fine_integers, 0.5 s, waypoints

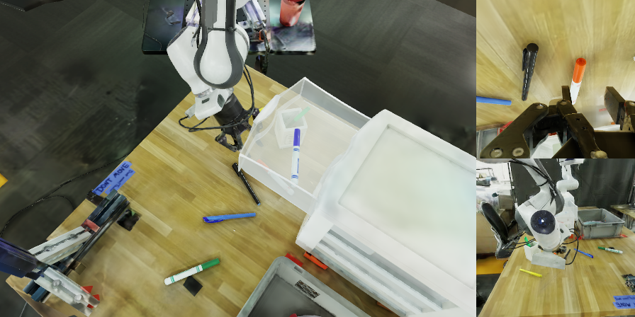R 589 78 65, 41 51 -76, -66 73 14, 36. Camera 1053 33 906, -46 1 -89, 0 100 1
58941,7824,6468,-8335,23482,4959,3561

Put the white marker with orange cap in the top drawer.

60336,10027,2068,-8365,23526,4942,3546
